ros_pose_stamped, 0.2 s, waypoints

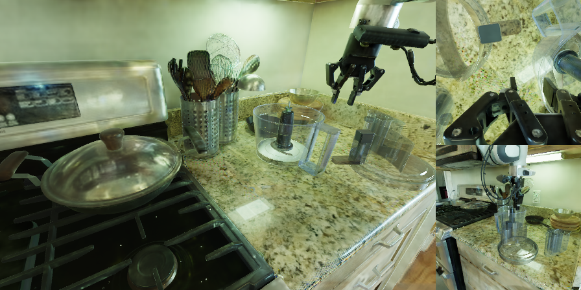R 552 -70 189, 7 7 -100, 57 82 9, 40. Camera 195 503 346, 79 -41 -45, -46 -89 0
pose: {position: {x: 0.5516, y: -0.0698, z: 0.1887}, orientation: {x: 0.298, y: 0.953, z: 0.043, w: 0.021}}
gripper: {position: 0.0400}

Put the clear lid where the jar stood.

pose: {position: {x: 0.4703, y: -0.1177, z: 0.1687}, orientation: {x: 0.273, y: 0.962, z: 0.028, w: 0.010}}
gripper: {position: 0.0397}
